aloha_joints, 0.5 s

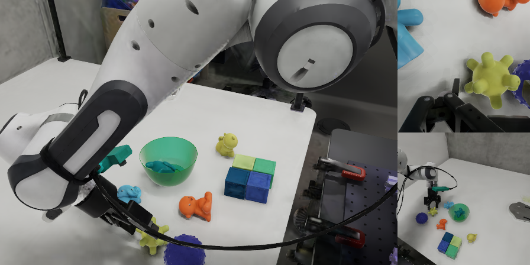R joints 24 67 -10 -69 5 99 -70, 540 145 46, -56 -24 -80, -83 16 53, 78. Camera 259 519 640, 31 -75 -59, -93 -38 0
[0.413, 1.175, -0.171, -1.208, 0.087, 1.729, -1.214, 0.88]

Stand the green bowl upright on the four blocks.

[0.469, 0.857, -0.242, -1.610, 0.090, 2.013, -1.166, 0.41]
